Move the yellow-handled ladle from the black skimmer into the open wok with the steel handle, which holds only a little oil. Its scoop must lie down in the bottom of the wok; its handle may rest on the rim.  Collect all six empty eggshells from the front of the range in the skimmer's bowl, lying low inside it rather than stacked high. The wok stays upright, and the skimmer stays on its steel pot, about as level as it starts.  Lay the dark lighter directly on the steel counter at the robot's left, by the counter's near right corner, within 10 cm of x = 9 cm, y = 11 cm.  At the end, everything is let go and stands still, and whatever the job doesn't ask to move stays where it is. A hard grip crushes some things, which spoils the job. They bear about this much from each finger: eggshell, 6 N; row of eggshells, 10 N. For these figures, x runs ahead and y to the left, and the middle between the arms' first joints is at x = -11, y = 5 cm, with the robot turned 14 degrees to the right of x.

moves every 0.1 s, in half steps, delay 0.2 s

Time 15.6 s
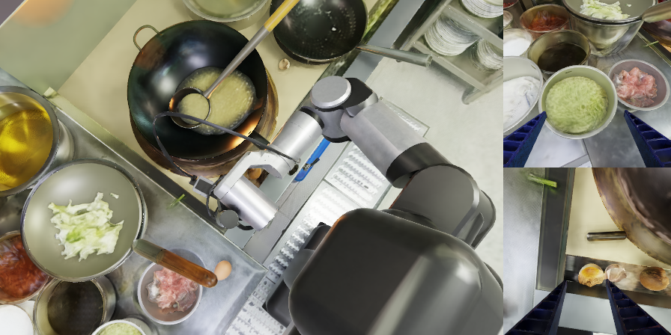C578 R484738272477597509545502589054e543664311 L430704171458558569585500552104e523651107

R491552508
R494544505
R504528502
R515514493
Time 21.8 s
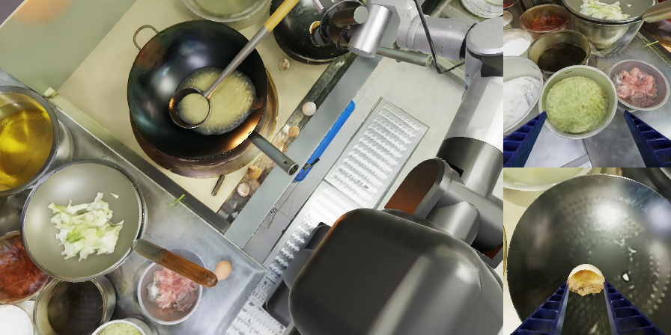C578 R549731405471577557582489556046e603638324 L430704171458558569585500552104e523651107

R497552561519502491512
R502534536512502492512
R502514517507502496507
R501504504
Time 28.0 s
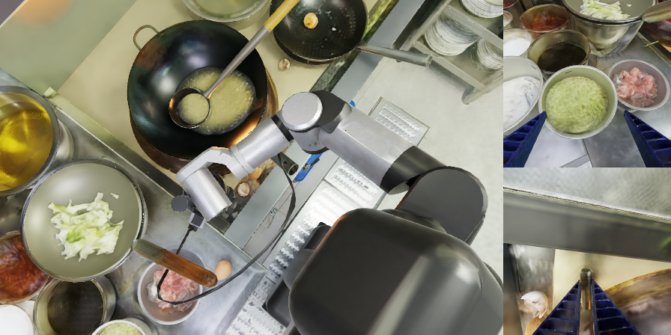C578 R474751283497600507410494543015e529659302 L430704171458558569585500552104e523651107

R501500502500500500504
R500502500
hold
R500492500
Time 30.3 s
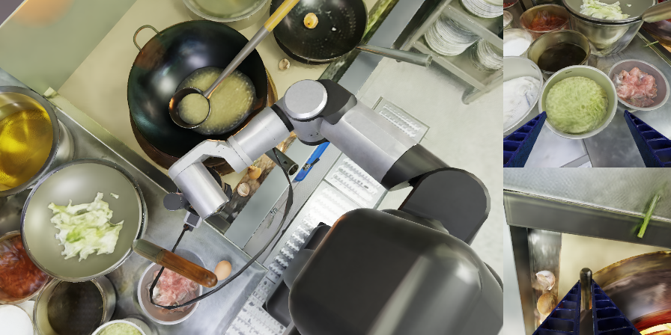C578 R473738282497600507409495542015e529653306 L430704171458558569585500552104e523651107

R549490404485468507500
R559488385481464509500
R558486381478464511500
R557488379475468511500
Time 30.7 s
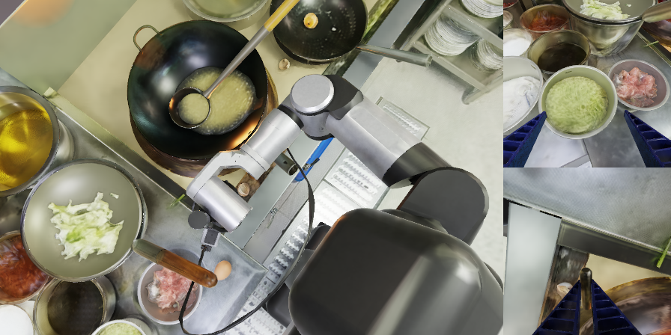C578 R481736267492600497404493526015e532654308 L430704171458558569585500552104e523651107

R554490376475472508500e516538491
R546500376478478506500e499546472
R536506374481482503500
R526526398487486503500
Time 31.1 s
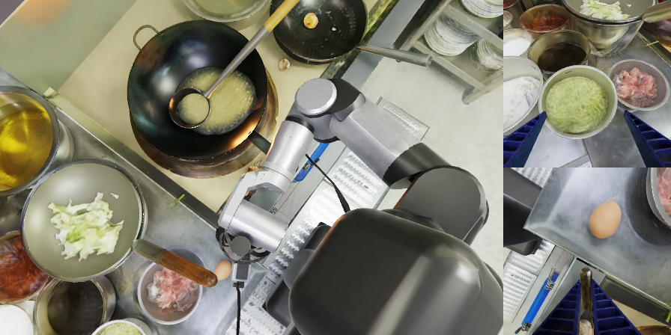C578 R491733242487597478401488506015e535660308 L430704171458558569585500552104e523651107

R513540420492488507500
R509536455495494504500
R505522475
R502512493500500500514
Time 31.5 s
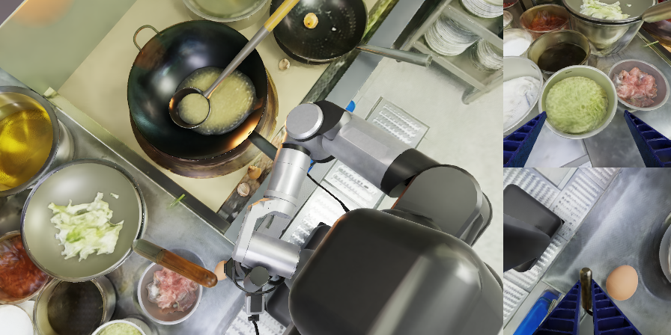C578 R495738222486594469401484497015e533667300 L430704171458558569585500552104e523651107

R502504496500498500511
R500502500500500500506
hold
hold
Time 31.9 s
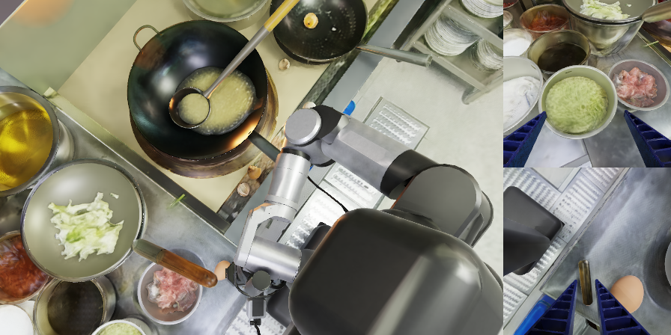C578 R495740220486594468401484497026e533669298 L430704171458558569585500552104e523651107

hold
R504496505502506499500
R507490508502512496500
R514484525505530488500
R520480544510550481500
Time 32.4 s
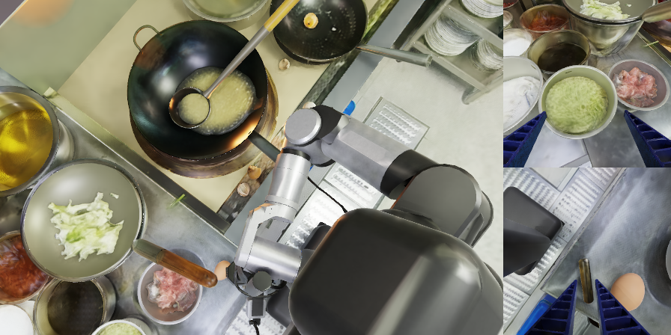C578 R496739221486594469401485500026e533669298 L430704171458558569585500552104e523651107

R524484556511560480500
R528490563514564480500
R529492573517566480510
R526490576517566483510e497478518
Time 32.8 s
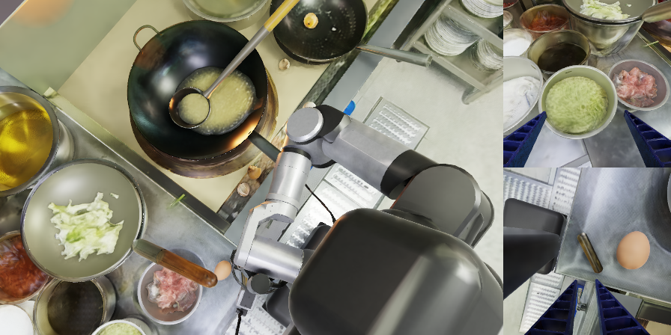C578 R501737231489598482407497537026e533669298 L430704171458558569585500552104e523651107

R523488581519566489518e494466526
R516484589523566493514
R511488586521566497507
R500492585521568500500e504472526
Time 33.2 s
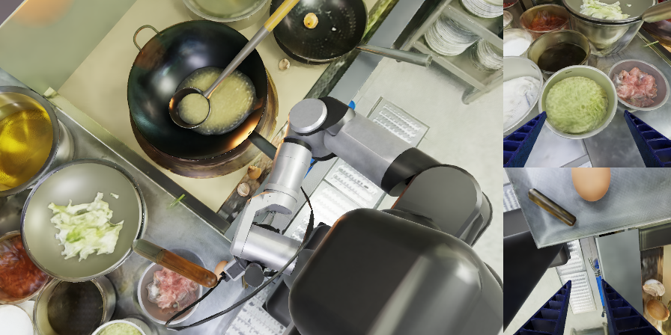C578 R506734247496600500438498578045e534666302 L430704171458558569585500552104e523651107

R485502587517570504500e505466530
R469508590516568510500
R461518587506566513500
R456522580499564517500
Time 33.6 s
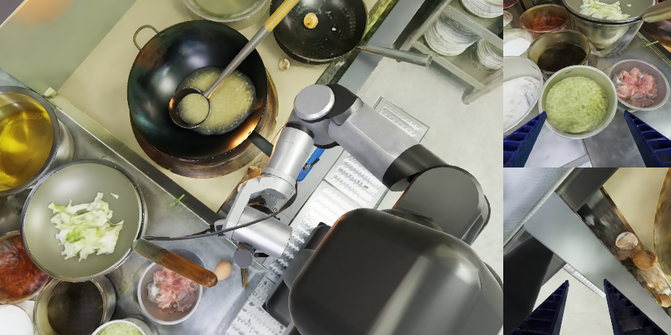C578 R505734265498599515485485598049e536662308 L430704171458558569585500552104e523651107

R464518563495548515500e529476533
R475514538493528514500e519472528
R487506522498512507500
R500502506
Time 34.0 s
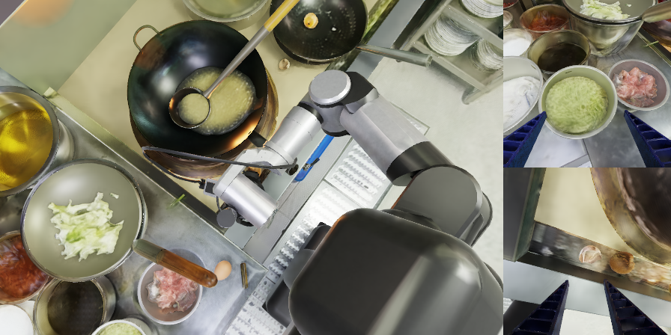C578 R497738279493599515525487596049e542660313 L430704171458558569585500552104e523651107

hold
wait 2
R500514503500502503500
R498528504498504507500
R500552506498504507500
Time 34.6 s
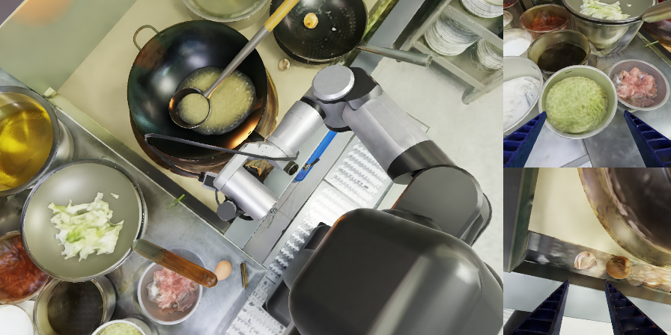C578 R495739281491599515529488595049e544659315 L430704171458558569585500552104e523651107

R497568508500504506500
R501556507
R500534506
R497514503500500500494
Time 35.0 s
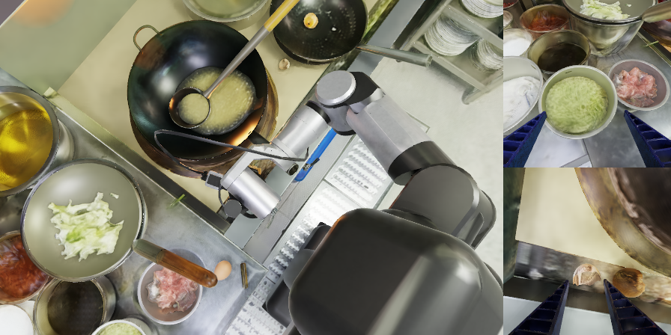C578 R495749282487598514532491594049e547663314 L430704171458558569585500552104e523651107

R500504500500500500494
R500500500500500500489
R500500500500500500492
hold
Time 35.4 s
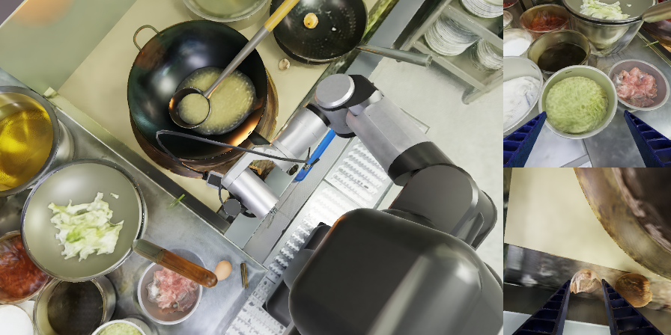C578 R494752283487598514533491594041e547664314 L430704171458558569585500552104e523651107

hold
hold
R500490500
R499480498
R494454500501498502500
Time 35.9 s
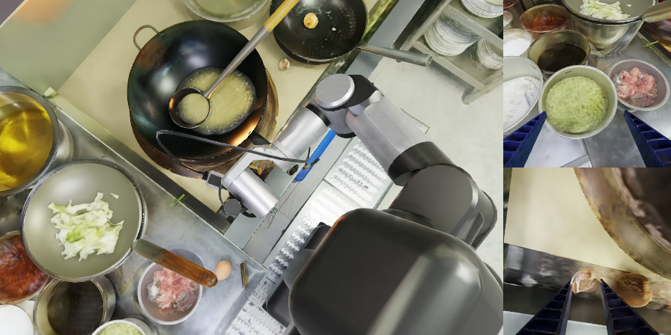C578 R495752283487598514532491594038e547664314 L430704171458558569585500552104e523651107

R494434500
R492444499
R492462499
R497480500
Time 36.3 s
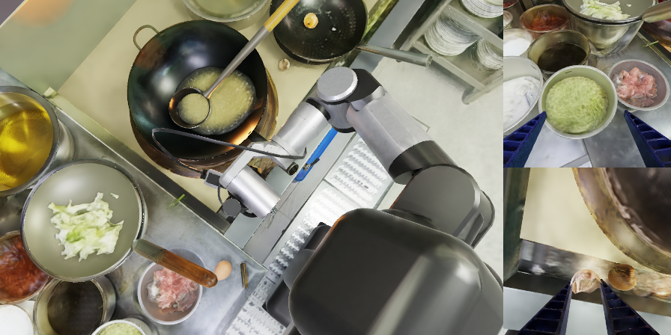C578 R494743283487598514532490594038e546660315 L430704171458558569585500552104e523651107

R498492501
hold
hold
hold
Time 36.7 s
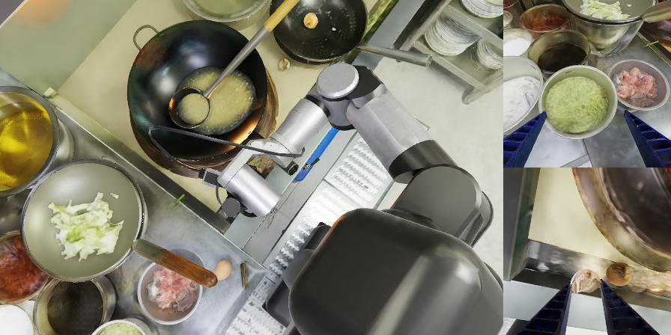C578 R494739282487598514532490594038e546658316 L430704171458558569585500552104e523651107

R495478504497502500500
R491456508496504501500
R480418520488512508500
R481390527481520511500
R485378550481526514500
R498380562482526513500
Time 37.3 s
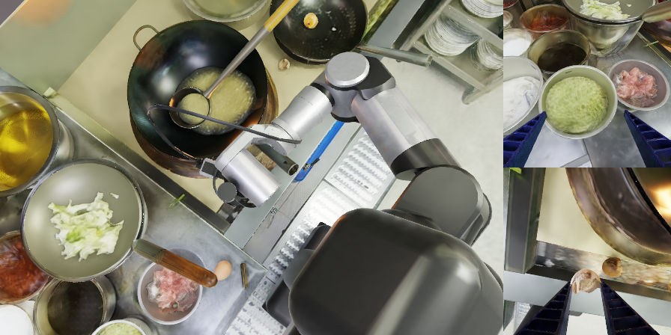C578 R493727285486599508538498592038e549653320 L430704171458558569585500552104e523651107

R514398583488524513500
R526414597491524513500
R546444608496524511500
R554466617502522511500
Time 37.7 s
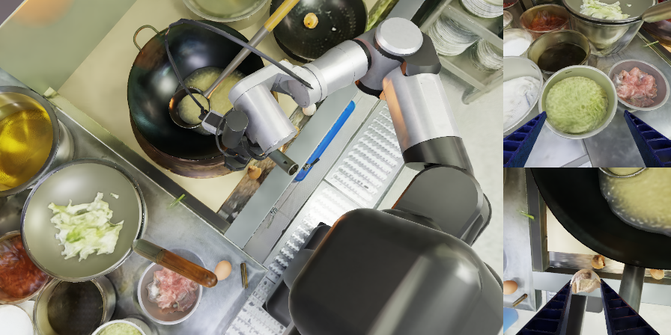C578 R494704299478598500554513583038e564640328 L430704171458558569585500552104e523651107

R570488611505518509500
R580498611508518509500
R592508600511516506500
R598514595514516504500
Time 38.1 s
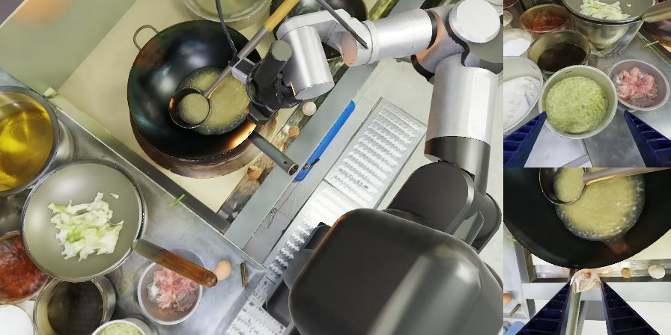C578 R507698323470595505565516575038e588628328 L430704171458558569585500552104e523651107

R600524591514514501500
R600530591516514500500
R598540595514514498500
R592544600514514498500
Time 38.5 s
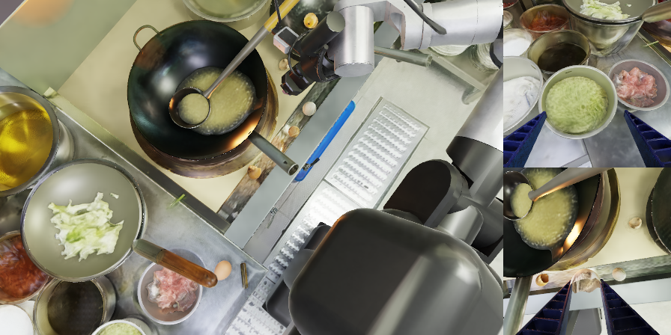C578 R526701344467593518572512569038e605611321 L430704171458558569585500552104e523651107

R579550606515514495500
R570554611515512495500
R556560613513510497500
R553564616512510495500
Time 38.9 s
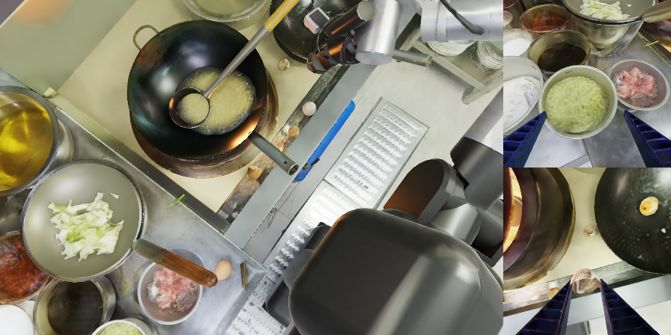C578 R542710365470590531577504563038e607607318 L430704171458558569585500552104e523651107

R539570615513510497500
R534572616515510495500e492622518
R523578609515506495500e481634511
R524580607514506498500
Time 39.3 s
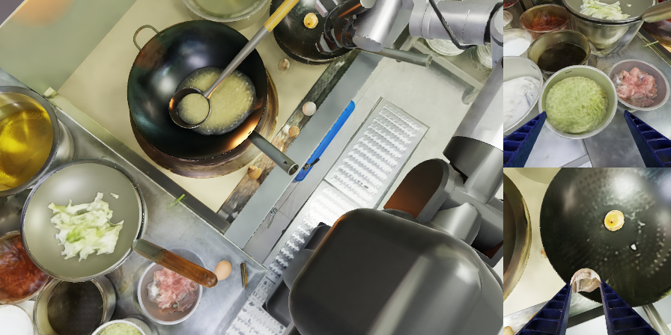C578 R551724389475588541581495559038e605623323 L430704171458558569585500552104e523651107

R513576589513502497500
R509572574513500497500
R504552547509498498512
R504534529504500499512
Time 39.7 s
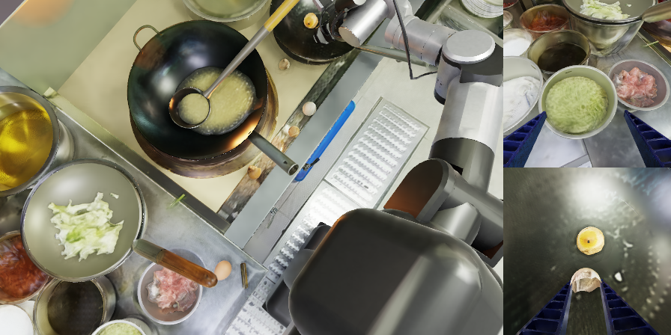C578 R554741408478584550580487558038e597647324 L430704171458558569585500552104e523651107

R502512517503502500507
R500502506
hold
hold
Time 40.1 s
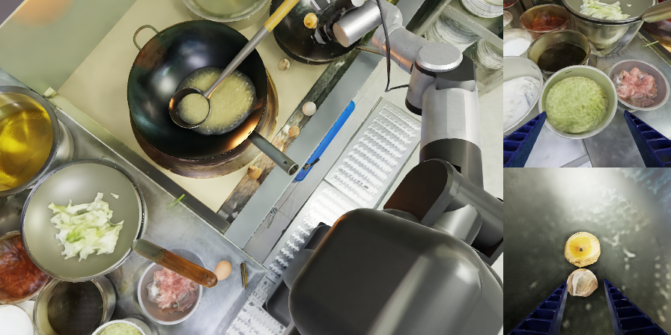C578 R555747413478583552580485558049e589655324 L430704171458558569585500552104e523651107

hold
R502490496
R503482492
R505462472497500500500
R505446456493500501500
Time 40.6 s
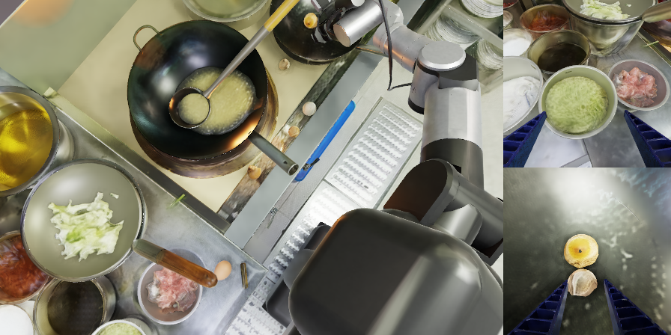C578 R555745413479582553581485557049e592653324 L430704171458558569585500552104e523651107

R501430428490498501500
R496424403487500500500
R488428386485494497500
R479434375483492496500
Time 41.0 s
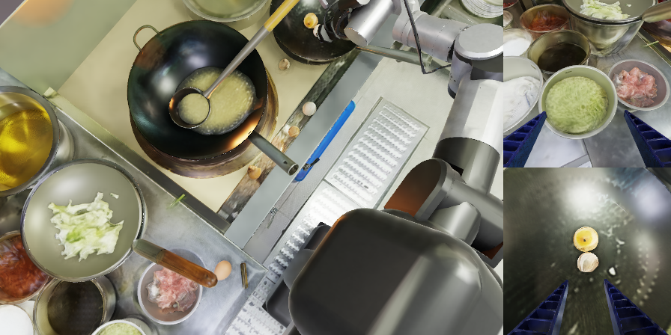C578 R556732403479584549582488555049e603638324 L430704171458558569585500552104e523651107

R469438373485492495500
R461442372485490495500
R448448376486488496500
R436450383488486495500
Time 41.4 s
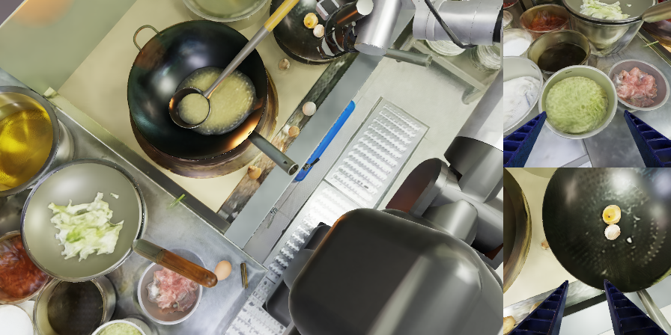C578 R552717379479590539580492559049e608616321 L430704171458558569585500552104e523651107

R420454389490482495500
R408456394492482497500
R401462395495480497500
R396464402497478497500e443632541
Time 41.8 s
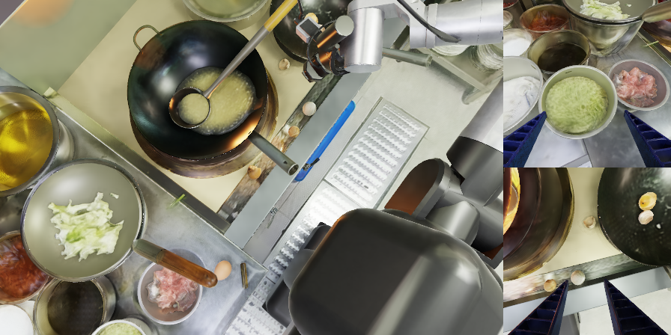C578 R539707355481594530574494567049e605613321 L430704171458558569585500552104e523651107

R395470400496476495500e408624537
R394472399497476497500
R401482395502474493500
R407490390502472490500
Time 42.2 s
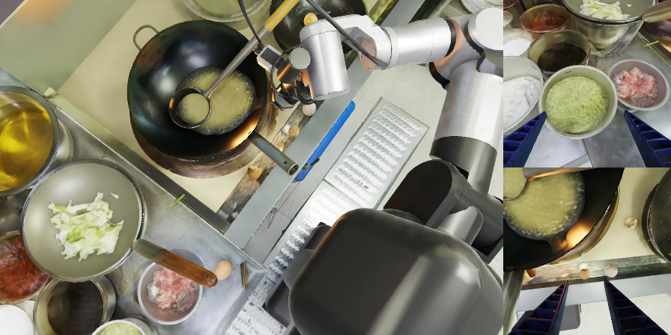C578 R519701334481595524563493578049e591635327 L430704171458558569585500552104e523651107

R419502385504470486500e353510489
R429512384508472485500e353496474
R450542390511472480500
R463566397512474477500
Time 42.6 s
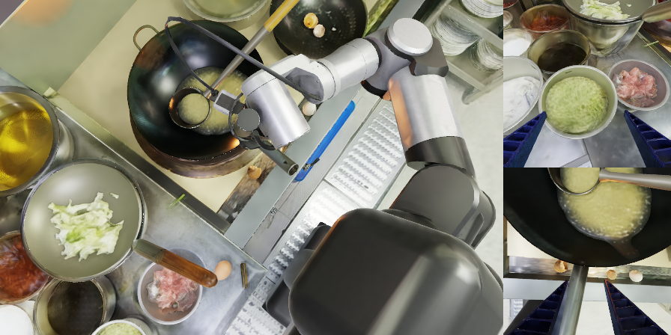C578 R500701311484596522546487588049e562643327 L430704171458558569585500552104e523651107

R490596421512480474500
R507616444510484472500e429528445
R530622477510484475500e463520466
R539612506513484481500
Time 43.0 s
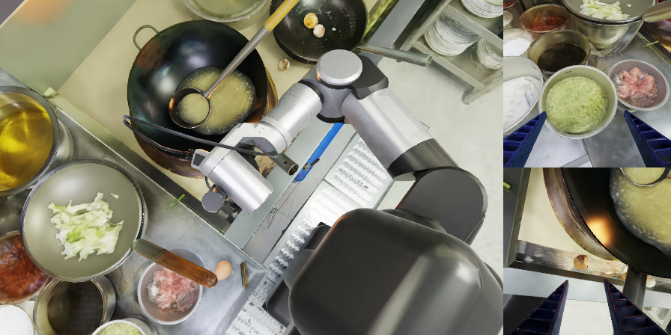C578 R494716291496596528527474593049e540650316 L430704171458558569585500552104e523651107

R537580513511490488500
R528548510507492496500
R511520506e497486505
R508508501e493480504
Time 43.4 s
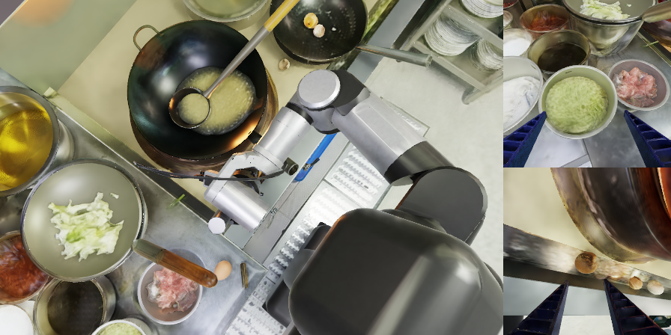C578 R500736291503593535515464592049e536654312 L430704171458558569585500552104e523651107

R498498504
hold
hold
hold
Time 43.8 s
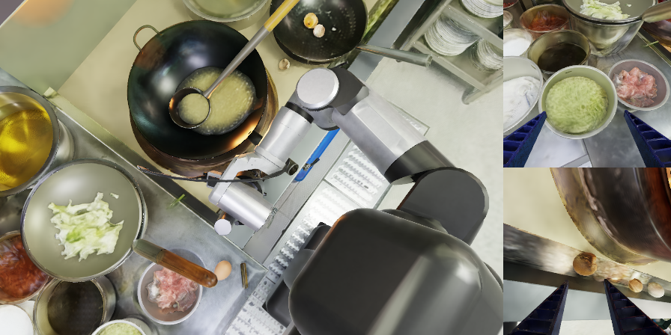C578 R501738292503593536513464592049e536653312 L430704171458558569585500552104e523651107

R503512503499502498500
R504526507
R506548516
R506564522e505512496
R507552518e500506497
R503530516
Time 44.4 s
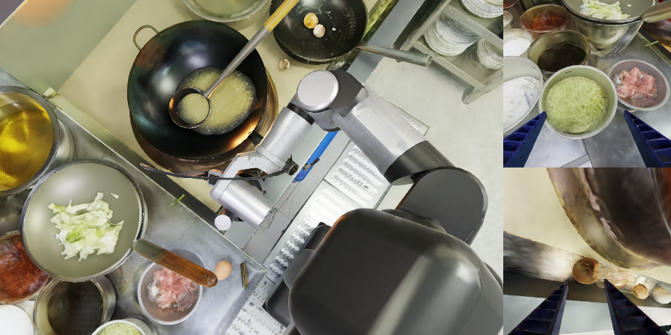C578 R501745294503593535514465592049e536655312 L430704171458558569585500552104e523651107

R500512506500500500494
R503504500500502500494
R500500497500500500491
R499500498500500500494
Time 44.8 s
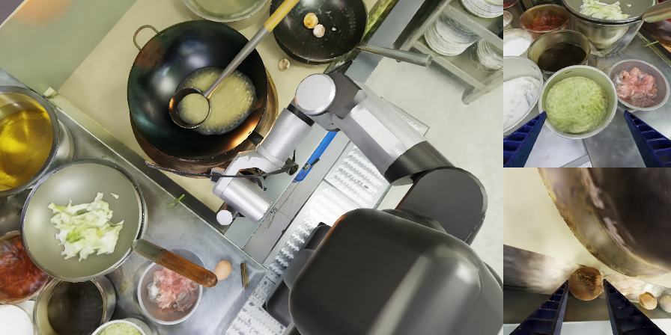C578 R502750297503593536514464592046e537656312 L430704171458558569585500552104e523651107

R500500500
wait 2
R499492496502498499507
R495482491
R491456484502496499500
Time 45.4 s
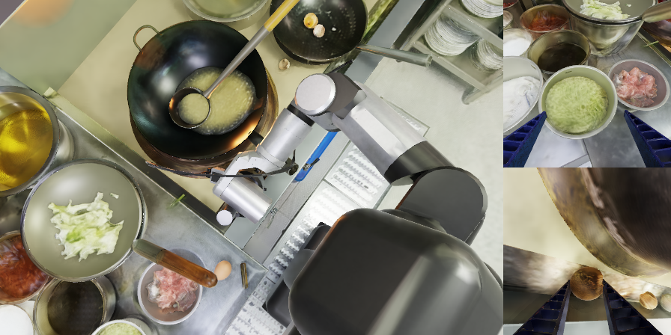C578 R502750297504593536514464592042e536655311 L430704171458558569585500552104e523651107

R490436482503494500500
R490444488
R496462495e485460505
R500482500e489470502
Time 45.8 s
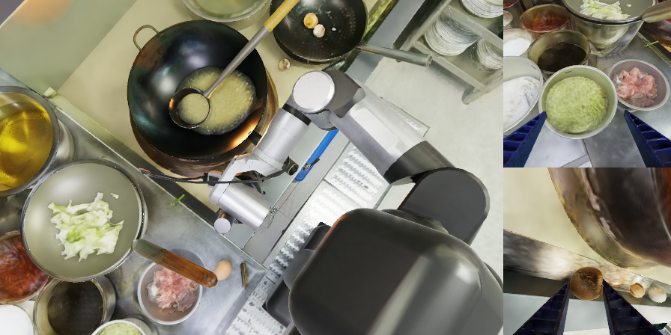C578 R501741294503593538511462592042e534652311 L430704171458558569585500552104e523651107

R497494503
R501500502
hold
hold
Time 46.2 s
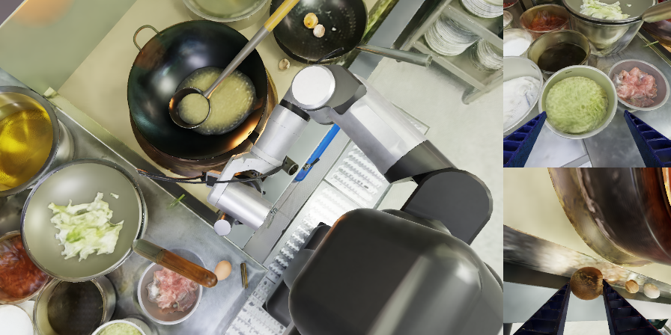C578 R501737293503593538511462592042e533647312 L430704171458558569585500552104e523651107

R489488494497504500500
R478476487494508500500
R459434483477526510500
R449400478458542515500e534438542
R453382504447546525500e578434565
R469382522443544528500
